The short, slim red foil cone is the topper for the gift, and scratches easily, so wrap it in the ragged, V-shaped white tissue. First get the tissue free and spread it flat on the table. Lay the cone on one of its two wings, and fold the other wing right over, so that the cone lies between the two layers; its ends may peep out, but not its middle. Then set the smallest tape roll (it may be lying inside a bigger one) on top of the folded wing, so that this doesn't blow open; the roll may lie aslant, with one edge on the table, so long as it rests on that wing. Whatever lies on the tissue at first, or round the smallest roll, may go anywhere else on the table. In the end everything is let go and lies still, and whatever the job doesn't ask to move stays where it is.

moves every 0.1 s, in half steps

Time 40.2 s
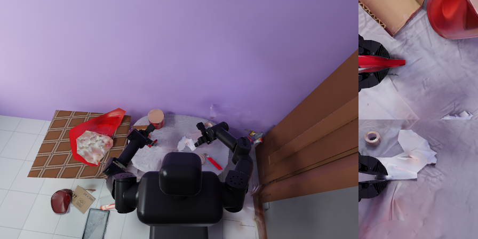C561 R544850384462593498581534548009e595742330 L455851388531594512569487429017e419761307

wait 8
L501484496
L501466494
L516446501502492498490
L533434505503484493490
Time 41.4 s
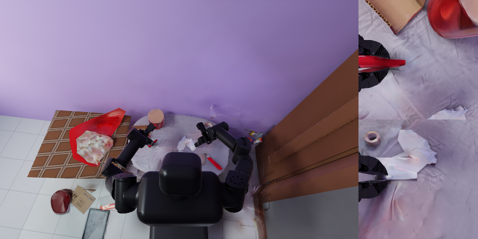C561 R544850384462593498581534548009e595742330 L457844386531594513572485432017e419761306

L556454505504476489490
L564476508504468487490
L571490503503464483490
L570490505503462483490
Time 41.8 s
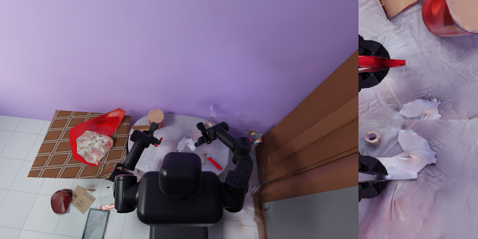C561 R544850384462593498581534548009e595742330 L471840387536591522583480449016e430768301

L567494504504462485490
L567494504504462485490
L567494502501464492490
L567494502498466498490
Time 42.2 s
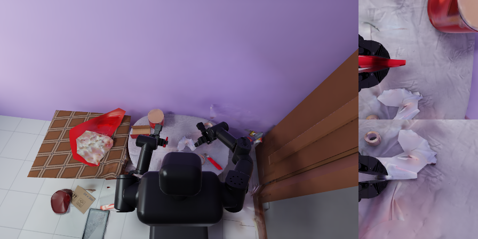C561 R544850384462593498581534548009e595742330 L485840387534588532592475471016e449774295

L555492503498478498490e537500502
L545494505495480505490
L550498506492476511490
L560496507491476509490
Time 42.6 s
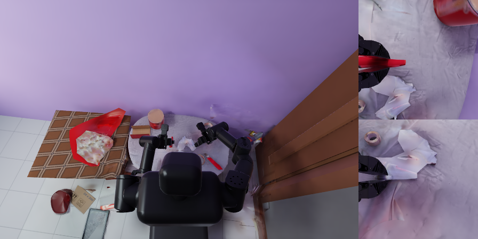C561 R544850384462593498581534548009e595742330 L496839387526590534596477487016e454774297

L567498504491474509490
L569500503490474512490
L563500502492480511490
L553512504495486509490
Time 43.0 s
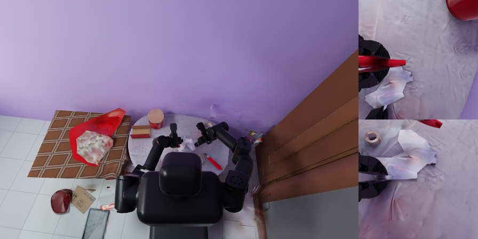C561 R544850384462593498581534548009e595742330 L509840387515594531598483505016e456771302

L545522505497490507490
L537522502497492505490
L521510505501494504490
L511514506
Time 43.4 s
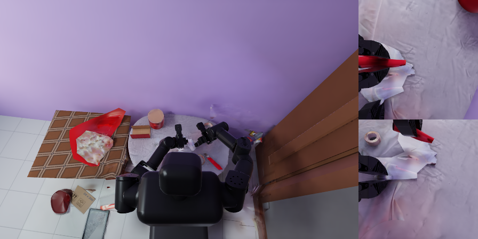C561 R544850384462593498581534548009e595742330 L516844386511595530598486510016e458769307

L509518505e489490522
L507518507e488488524
L500514510
L501510508
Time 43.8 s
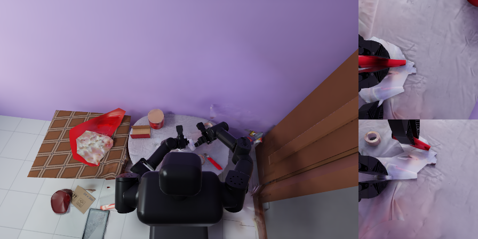C561 R544850384462593498581534548009e595742330 L518848386510595530598486510016e456768310

L501508506
L501508506e487490520
L499508506e483488523
L490510512
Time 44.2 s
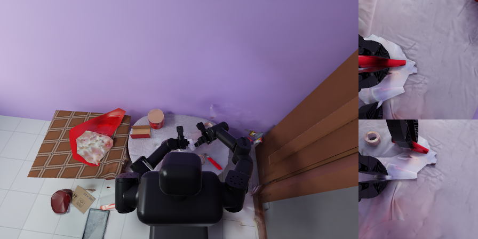C561 R544850384462593498581534548009e595742330 L519850386511595530598486510016e455767312

L495504509
L495500507
L495500505500500502514
L495498505500500502514
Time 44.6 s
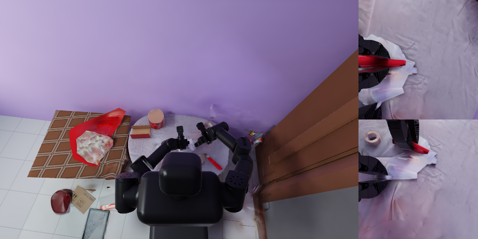C561 R544850384462593498581534548009e595742330 L519850387510595530598486510021e455766312

L495498505500500500512
L497498505500500500505
L497498505
hold
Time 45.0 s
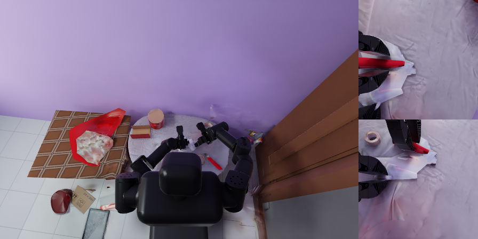C561 R544850384462593498581534548009e595742330 L518850387510595530599486510029e455766313

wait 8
L502484500
L500468500
L500446502
L496434499
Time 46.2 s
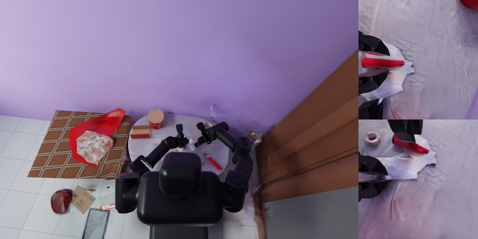C561 R544850384462593498581534548009e594742330 L517843387510595530599487510029e452766313

L496432501e465494510
R500494500497500496492 L481438497e451492510
R500488500495502495492 L463440496502504500500
R496484503495502493492 L459440494
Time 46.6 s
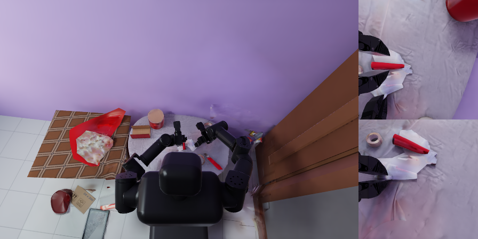C561 R545850383464593496582533547009e594742331 L513832386511595529599486510029e445765314

R491466506489506483492 L442438491501504496505
R483448505484510476492 L425438486499504494505
R469446511487516482492 L421446488499502496505e418482491
R469458509488520488492 L436452490499502496500e426478495
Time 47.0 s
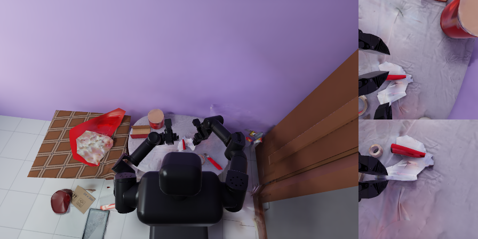C561 R541841383478597488590525536009e584739336 L498819383515595528598483508033e429763311

R472464504488520490492 L442456491
R468470505491522493492 L440458493502504498500
R468476505491524495492 L440460491
R469484499491526497492 L438464490500504498500
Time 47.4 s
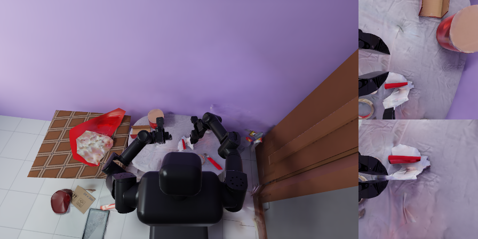C561 R535835384482597485596521520009e576739338 L486810382517595527598481505034e417758309

R465488497494526499492e495510495 L436470490e428456493
R467492497494528499492e503514491 L430476493500502498500e426448491
R477496496493524495492 L428476495500502498500
R469498495496524499492 L432482494499504496500
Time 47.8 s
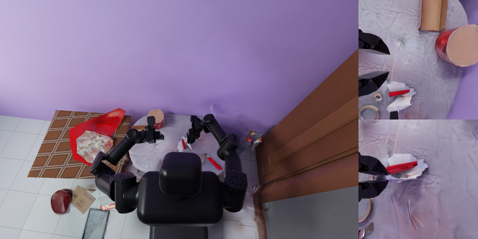C561 R529833384481597485598519501009e576742336 L472805380520595526598479503034e404750306

R463498498500526500492 L429490497
R463500496500526502492 L426496495498502498500
R465504495502526502492 L428498495498502498505e456460481
R467506495504524501492 L431498497498502498505e463462482
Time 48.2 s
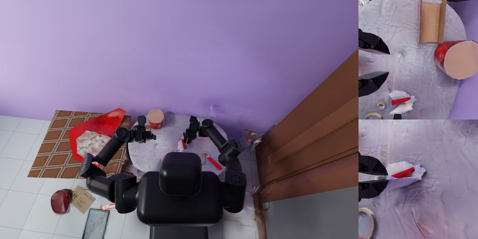C561 R522833384479597490597519482009e579749330 L458804379522594525597477501036e396743302

R471506494502520502492 L441498497
R477504496502514502492 L455500499
R477506498504514499492 L469502499
R475510498506516499492e510514484 L477502498500500498500
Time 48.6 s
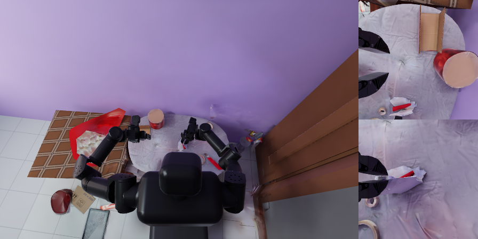C561 R518835384478597495594520471009e580754326 L450803379523594524597476501038e392739300

R477510496506514499492e510510486 L482502499
R485510494506510497492 L484504499
R487510494504508499492 L489504498
R489506496502506500492 L491502497
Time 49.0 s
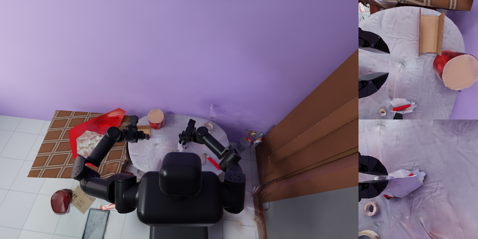C561 R515837384479598500591520464009e581756323 L447803379523594525597476501038e391738299

R489506498502506500492 L496502499
R488506500504506499492
R488508498504506499492
R489504498502506500492e504498501
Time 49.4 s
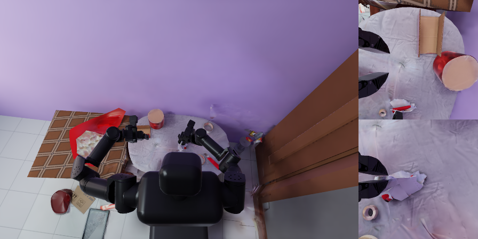C561 R513838383479598503590520460009e580757322 L447803379523594525597476501038e391737299

R491502497500502500514e507494505
R500500500502500500514
R500498502502500500512
R502500500500500500505
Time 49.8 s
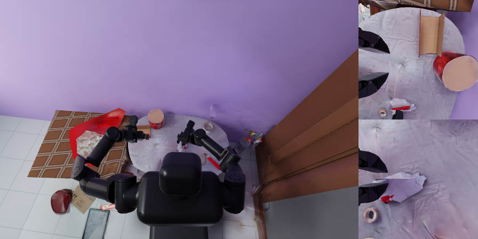C561 R512838384479598504589521460020e581757322 L447803379523594524597476501038e391737299

hold
hold
hold
hold
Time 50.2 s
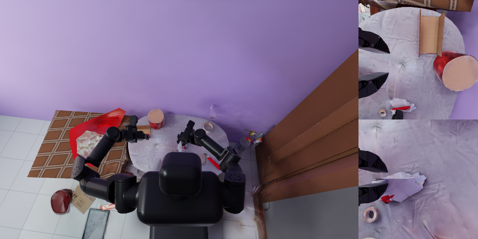C561 R512838383479598504589521460021e581757322 L447803379523594524597476501038e391737299

hold
hold
hold
hold
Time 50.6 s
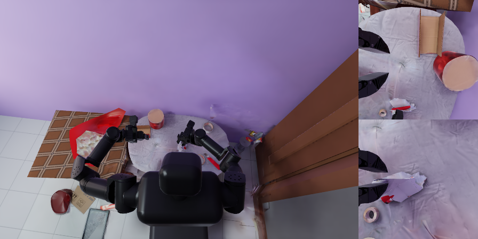C561 R512838383479598504589521460021e581757322 L447804379523594524597476501038e391737299

hold
hold
hold
hold
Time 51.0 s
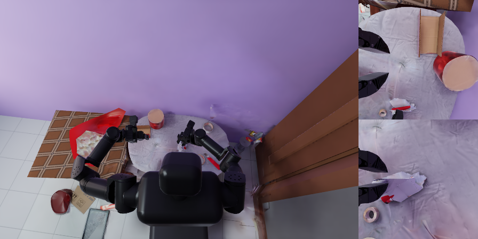C561 R512838383479598504589521460021e581757322 L447804379523594524597476501038e391737299

hold
hold
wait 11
R496506501500500500506
R490514504500500500506
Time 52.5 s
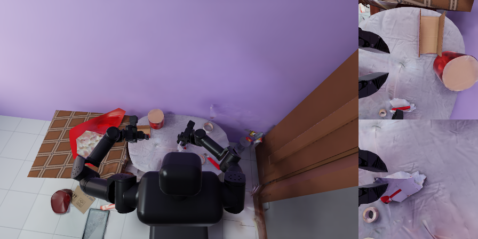C561 R512838383479598503589521460022e581757322 L447804379523594524597476501038e391737299

R488518504500500500508
R488518504500498498506
R494512503
R492508503
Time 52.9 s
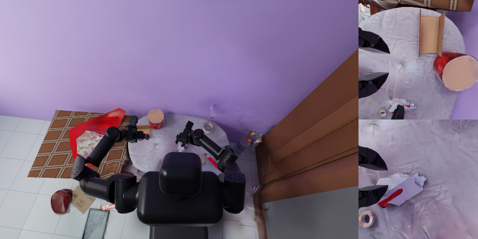C561 R510842384479598503590520460030e577756324 L447804379523594524597476501038e391737299

R495510505
R494512503
R494514503
R494514501e497492509
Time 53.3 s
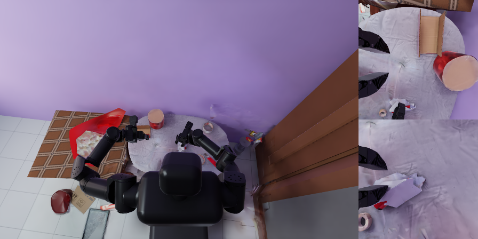C561 R509845384479598503589520460030e575756324 L447804379523594524597476501038e391737299

R494510501e500492510
R500504502
hold
hold
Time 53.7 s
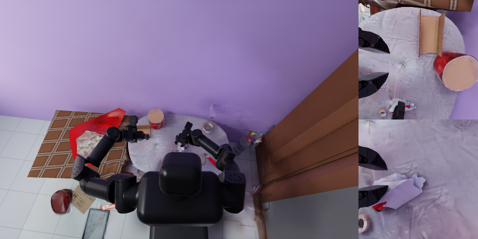C561 R509846384480598503590520460030e575755326 L447804379523594524597476501038e391737299

hold
hold
hold
hold
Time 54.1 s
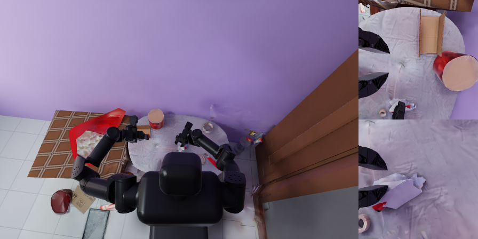C561 R509846384480598503590520460030e575755326 L447804379523594524597476501038e391737299

hold
hold
hold
hold
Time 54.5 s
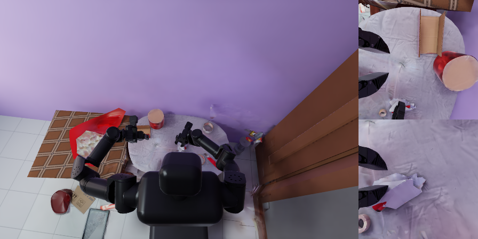C561 R509846384480598503590520460030e575755326 L447804379523594524597476501038e391737299

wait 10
R498484500
R498468498
R503460493506494501500
R510462486512488500500
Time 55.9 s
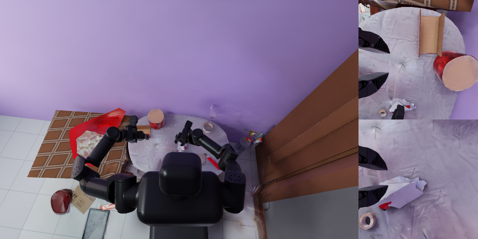C561 R509839384480598505591521464030e579755325 L447804379523594524597476501038e391737299

R517480479518480497505
R519494477521472495505
R524504472523470492506
R524506472523470494500
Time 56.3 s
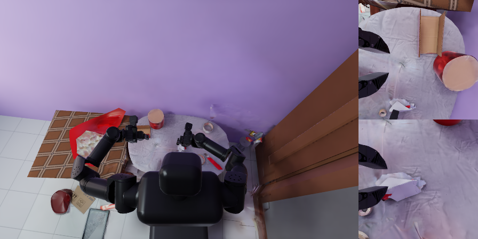C561 R514837381481597518596521484035e589755321 L447804379523594524597476501038e391737299

R524506470523470494500
R523506468523470494500
R521506468521468495500
R523508468521468495500
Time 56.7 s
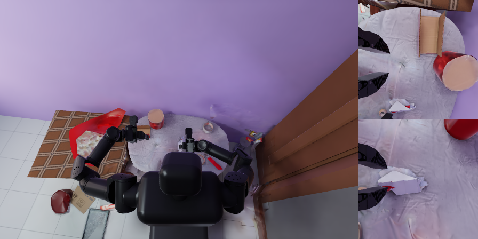C561 R518838376480594529598519506036e598754317 L447804379523594524597476501038e391737299

R522506470523470494506
R521508466523470492506
R519510465521472493506
R517510469519474495500
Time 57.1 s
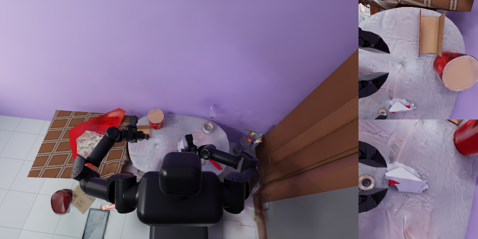C561 R522839371477588542594510532042e606752312 L447804379523594524597476501038e391737299

R512508476512482496500
R509506480510486496500
R506504485512486498500
R509508480510486496500
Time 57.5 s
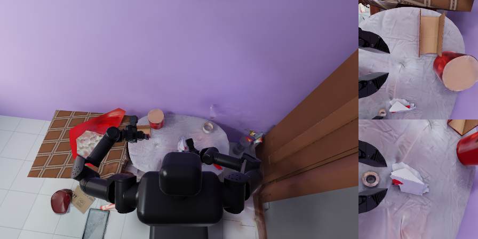C561 R524839368474585547590505543043e610751310 L447804379523594524597476501038e391737299

R509508480508488497500
R506506487506492499500e510504484
R508506489506492499500
R508504489508490497500
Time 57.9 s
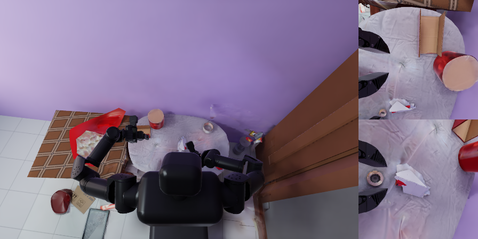C561 R525840366471582549587501549043e612751307 L447804379523594524597476501038e391737299

R507504493504494497500
R501504492
hold
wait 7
R500514500
